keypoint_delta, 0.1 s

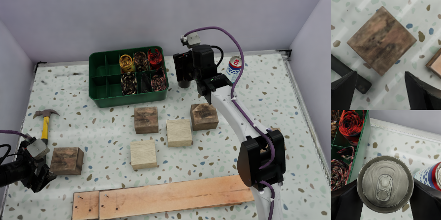R 68 740 578, -31 48 82, 94 1 35, 57. L -386 781 209, 50 70 52, 72 1 -70, 71. Camera 872, -1 88 47, 100 1 0

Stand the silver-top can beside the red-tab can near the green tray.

R498528505483506492519506505 L500500500497500503504500497
